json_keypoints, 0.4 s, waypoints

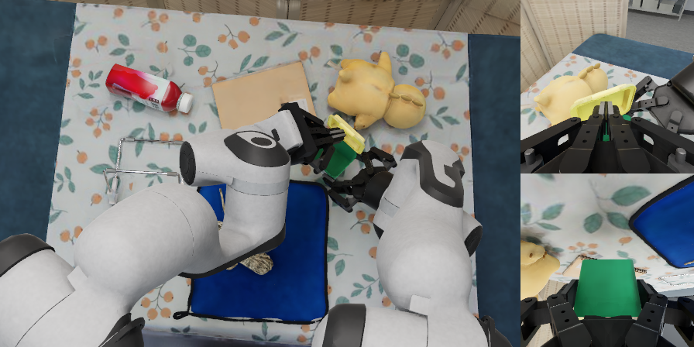R 493 -198 101, 48 62 -62, -79 61 0, 64. L 525 -172 195, 40 -73 -55, -88 -48 0, 1. Camera 158 -77 1356, 23 3 -97, 13 -99 0
{"right": {"points": [435.3, -272.5, 175.4, 526.6, -223.8, 101.4, 460.1, -172.0, 101.5]}, "left": {"points": [477.4, -84.0, 261.2, 515.8, -177.0, 195.0, 534.4, -166.8, 195.0]}}

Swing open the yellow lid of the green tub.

{"right": {"points": [435.5, -272.6, 175.4, 511.0, -211.5, 101.5, 475.9, -184.3, 101.6]}, "left": {"points": [488.1, -91.2, 258.4, 526.4, -182.2, 189.4, 544.3, -172.4, 189.5]}}
